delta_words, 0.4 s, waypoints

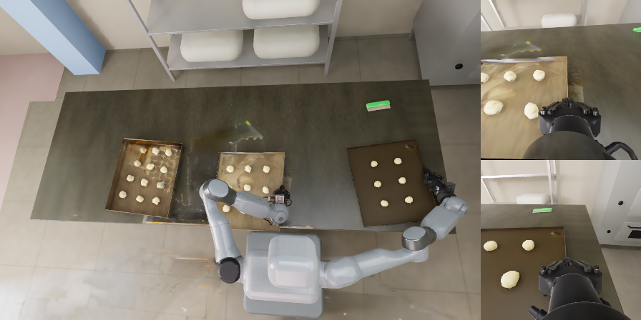R 771 1716 529, -8 57 82, 100 0 9, 3. L -1 1715 460, 7 70 71, 99 0 -10, 3. Camera 1725, -13 93 34, 99 14 0

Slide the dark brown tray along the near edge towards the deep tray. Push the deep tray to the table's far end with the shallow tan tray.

R left 141 down 2 away 6 tipnear 1 close 3 L left 150 down 1 away 53 ccw 2 close 3
